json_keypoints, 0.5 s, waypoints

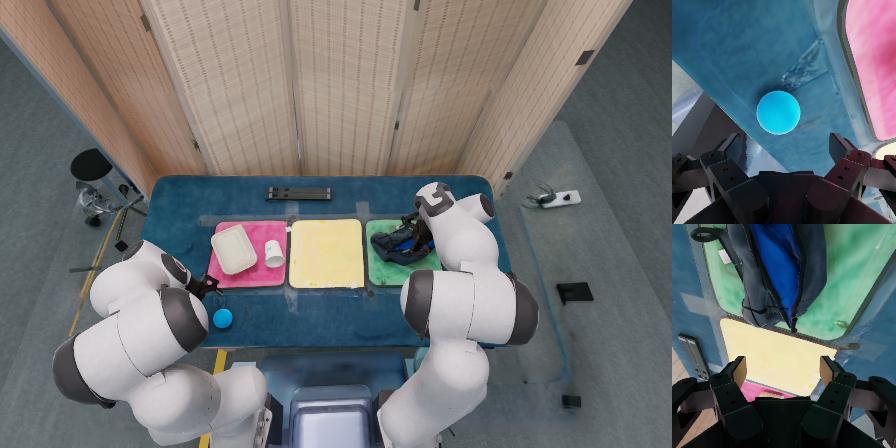R 510 -266 169, 15 53 -84, -96 -14 -26, 70. L 307 364 103, -15 -39 -91, 88 -47 6, 85. Camera -93 -24 1251, 53 -1 -85, -1 -100 1
{"right": {"points": [491.7, -329.4, 268.9, 553.1, -260.1, 180.2, 466.7, -272.4, 156.8]}, "left": {"points": [324.6, 410.2, 212.5, 353.2, 339.2, 106.3, 260.7, 388.2, 100.4]}}

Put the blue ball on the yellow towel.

{"right": {"points": [491.8, -329.5, 268.9, 553.0, -260.1, 180.2, 466.7, -272.4, 156.9]}, "left": {"points": [323.1, 404.3, 210.1, 344.9, 334.7, 101.3, 252.3, 383.8, 101.8]}}
